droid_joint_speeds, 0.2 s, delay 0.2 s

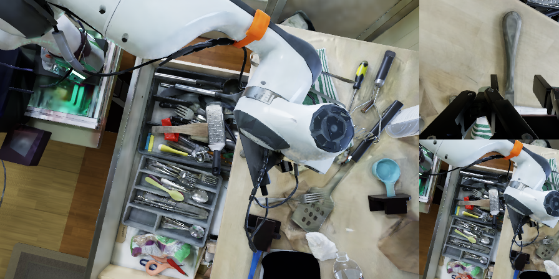R joints -15 33 -4 -83 2 116 -44, 675 -223 68, 0 0 -100, -41 91 0, 46. Camera 517 -305 750, -2 11 -99, 98 18 0

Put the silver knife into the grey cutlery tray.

[0.00, 0.07, 0.01, -0.04, 0.00, 0.08, -0.04, 0.47]
